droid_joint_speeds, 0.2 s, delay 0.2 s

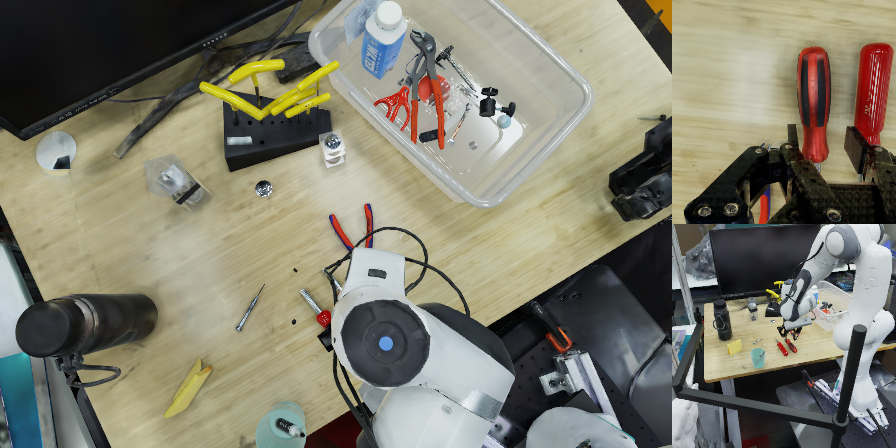R joints 8 3 11 -156 -4 161 24, 385 138 55, 2 -2 -100, 3 100 -2, 45. Camera 433 150 746, 12 -10 -99, -59 -81 0

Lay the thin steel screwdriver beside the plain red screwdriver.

[0.10, 0.23, 0.02, 0.34, -0.07, -0.12, 0.86, 0.68]
